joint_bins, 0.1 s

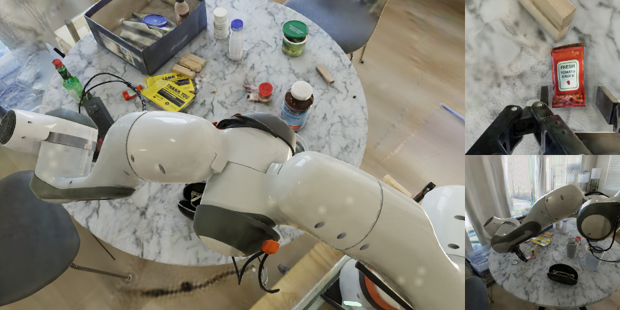R joints 29 67 -2 -53 -21 102 -48, 672 247 16, -6 -46 -88, -99 13 0, 55. Camera 163 288 844, 34 -29 -89, -65 -76 0

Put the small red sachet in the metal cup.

128 129 128 128 128 129 128 158
